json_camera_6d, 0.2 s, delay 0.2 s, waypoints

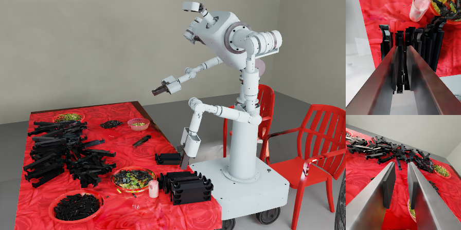R -127 -158 2266, -88 44 -18, -43 -56 71, 18. L 51 250 1579, -24 92 31, -21 -36 91, 12. Camera 964, 0 -94 -34
{"right": {"position": [-0.127, -0.158, 2.266], "rotation": [-0.207, -0.699, -0.684, -0.430, -0.564, 0.706], "gripper": 0.018}, "left": {"position": [0.051, 0.250, 1.579], "rotation": [-0.948, -0.151, -0.282, -0.214, -0.356, 0.910], "gripper": 0.012}}

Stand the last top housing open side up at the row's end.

{"right": {"position": [-0.128, -0.158, 2.266], "rotation": [-0.207, -0.699, -0.685, -0.430, -0.563, 0.705], "gripper": 0.017}, "left": {"position": [0.068, 0.244, 1.547], "rotation": [-0.940, -0.174, -0.292, -0.222, -0.336, 0.915], "gripper": 0.011}}
